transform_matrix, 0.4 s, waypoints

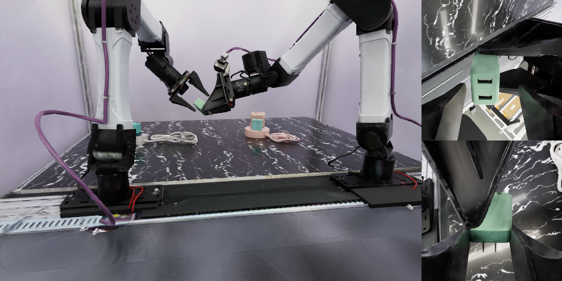R 261 78 153, 10 97 -24, 88 -20 -43, 41. L 270 103 176, -13 -72 -68, 19 -69 69, 59. Camera -484 163 282, 95 -12 -30, -13 -99 0
right matrix: 0.464 0.880 0.103 0.261 0.167 -0.201 0.965 0.078 0.870 -0.430 -0.240 0.153; gripper: 0.041
left matrix: 0.974 0.191 -0.126 0.270 0.043 -0.695 -0.718 0.103 -0.224 0.693 -0.685 0.176; gripper: 0.059

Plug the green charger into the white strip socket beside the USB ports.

right matrix: 0.463 0.880 0.103 0.261 0.167 -0.201 0.965 0.078 0.870 -0.430 -0.240 0.153; gripper: 0.000
left matrix: 0.976 0.183 -0.116 0.277 0.044 -0.694 -0.719 0.100 -0.212 0.697 -0.685 0.168
